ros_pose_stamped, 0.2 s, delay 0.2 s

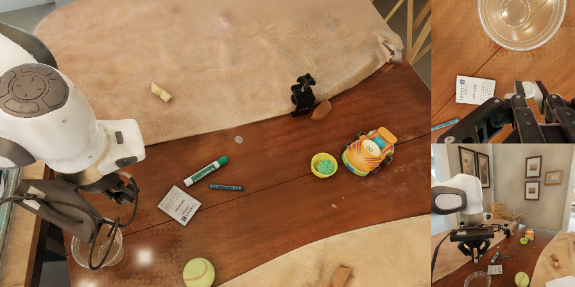R 359 -79 140, 1 0 -100, -87 50 -1, 19. Camera 534 -313 785, 3 46 -89, 100 -6 0
pose: {position: {x: 0.3589, y: -0.0789, z: 0.1398}, orientation: {x: -0.501, y: 0.866, z: -0.002, w: 0.006}}
gripper: {position: 0.0186}

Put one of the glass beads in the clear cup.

pose: {position: {x: 0.3286, y: -0.1375, z: 0.1467}, orientation: {x: -0.454, y: 0.891, z: -0.001, w: -0.003}}
gripper: {position: 0.0004}
